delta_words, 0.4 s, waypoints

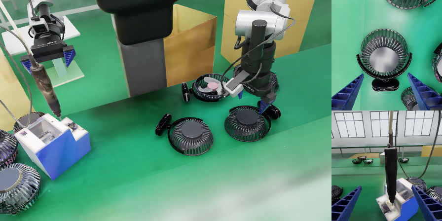R -391 443 689, 33 0 -94, -94 1 -33, 103. L 241 600 653, 0 100 0, -52 0 85, 91. Camera 700, -4 68 73, 100 6 0

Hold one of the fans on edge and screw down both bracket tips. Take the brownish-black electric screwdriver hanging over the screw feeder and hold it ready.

R left 12 up 4 near 4 tipaway 0 L up 1 away 1 tipaway 0 close 1
